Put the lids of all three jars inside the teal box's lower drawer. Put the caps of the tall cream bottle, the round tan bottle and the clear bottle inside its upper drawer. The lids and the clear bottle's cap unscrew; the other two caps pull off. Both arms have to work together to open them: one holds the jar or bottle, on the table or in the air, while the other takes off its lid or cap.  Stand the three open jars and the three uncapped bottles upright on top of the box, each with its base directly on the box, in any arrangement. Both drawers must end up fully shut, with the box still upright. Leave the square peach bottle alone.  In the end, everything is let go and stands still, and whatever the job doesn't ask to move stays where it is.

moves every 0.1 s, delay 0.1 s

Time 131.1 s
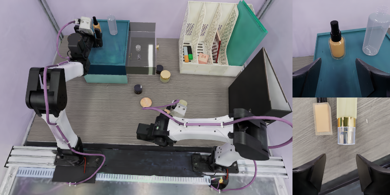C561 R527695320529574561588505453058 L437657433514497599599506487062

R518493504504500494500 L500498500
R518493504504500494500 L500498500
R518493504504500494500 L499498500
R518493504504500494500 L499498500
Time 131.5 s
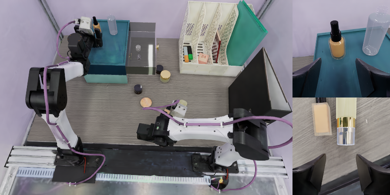C561 R527696320529574561588505453058 L437657433514497599599506487062

R517493503503500494500
R514493502502500495500 L500498500
R510496500501500496500 L500498500
R506499499 L500498500
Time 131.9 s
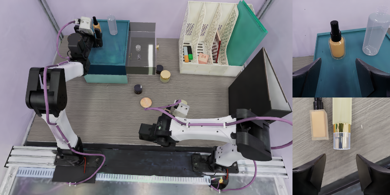C561 R531694321531571563588503453058 L437657433514497599599506487062

R503501499
hold
hold
R498501499
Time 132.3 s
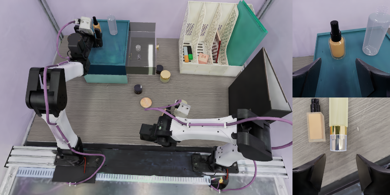C561 R532694321533570563588501453058 L437657433514497599599506487062

R499501499
R499501499
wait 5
R497503501 L503498498501502501506
R496504502500500501500 L505497496501504502506
R496510506500500502500 L511495488502508506505
R497517509 L517494479503512509500
R500523513 L522492470504515512500
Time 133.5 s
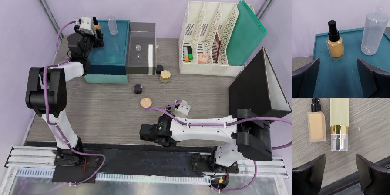C561 R532695321532571563588502453058 L438658432517497599598508483067

R501525515 L524486464506517513500
R501523514 L525480462509519513500
R500521513500498500500 L525480462510519514500
R498516511 L526484462510519514500
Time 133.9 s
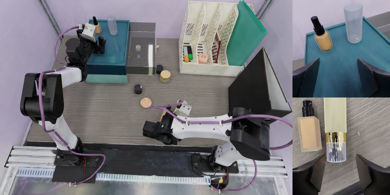C561 R535701324533571562587502451058 L443658424529499596594517472068

R498513509501498499500 L526489462509519514500
R498508507 L526492461509519514500
R498505505 L526493461510519513500
R498502505 L527494460511519513500
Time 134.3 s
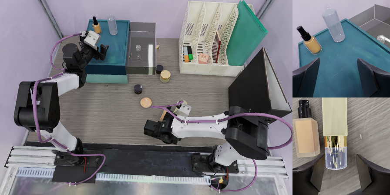C561 R535705325533571562587502451058 L450655413547496588584531456068

R499502505 L527495460511519513500
R500502505 L527496460511519513500
R500502505 L526497460512519512500
R500501504501499498460 L527499460512520512500
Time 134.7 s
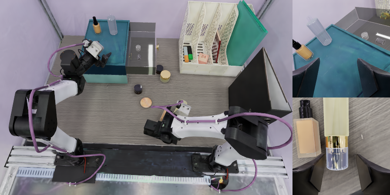C561 R535705326533571562587503451058 L455654402561495579573544447068

R500501502500499499460 L527502459512520511500
R499500501500500499460 L528503459512520511500
R499500500500500500462 L527503458512519511500
R501499500500500499462 L527503458513519511500
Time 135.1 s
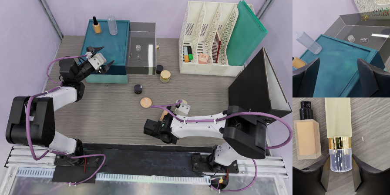C561 R535706327533570563588501452038 L461654392574494567558556441068

R502498499499500499462 L526504458513519510500
R505488498499500497490 L525507459513519509500
R508479497498500496490 L524510460513519509500
R505465496497499498490 L524511459513518508500
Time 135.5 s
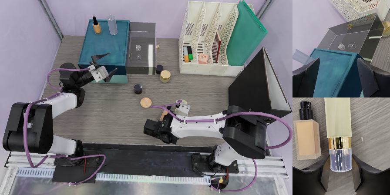C561 R536705326534570563588500452038 L467655381585493553543567440068

R499452496496498502490 L524510459513518508500
R495456498497499505490 L517506469510513506500
R489453497495497510490 L516506470510513505500
R488455495492496512490 L516509469510513505500
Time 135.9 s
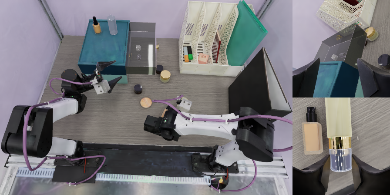C561 R535696326532572561589500454038 L473656372592493539530577443068

R490463494492497511490 L514512473507511504500
R480460495493496514490 L514512473507511504500
R473461494493495515490 L512510475507511504500
R470463494493494515490 L512512475506510504500
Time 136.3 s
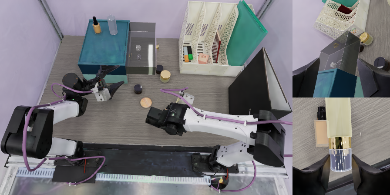C561 R532688326524578557590505456038 L476658365596493529522582448068

R464460495494494517490 L512513475505510504500
R461459495495493518490 L512514475505510503500
R466463496496494516490 L510512479504509503500
R464464497497494517490 L509513479504509502500
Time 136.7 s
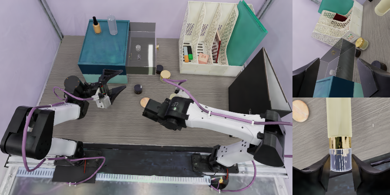C561 R523680325512583554591513460038 L479659359598494519515587452068

R463467497496493516490 L509515480503508502500
R461467498497493516490 L510517479502508502500
R459468500497493516490 L510517480501508503500
R462471500498493516490 L508515483501507502500
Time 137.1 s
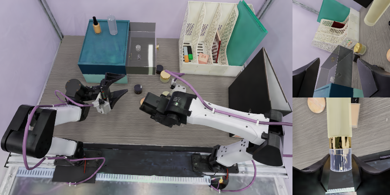C561 R516673325501586552591520465038 L482660355599494512511590457068

R463473501498494516490 L507516485500506502500
R465473501499494516490 L506516485499506502500
R465473502499495516490 L506516485499506502500
R466473503500495515490 L506515486499506502500
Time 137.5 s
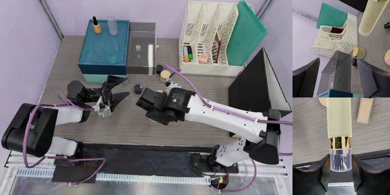C561 R511671325495587549592524468038 L483661352600494506508592461068

R468474503500496515490 L506516486499505502500
R469474503501496515490 L506517486499505502500
R470474503501496515490 L505516486499505502500
R470474502501496515490 L505516486499505502500
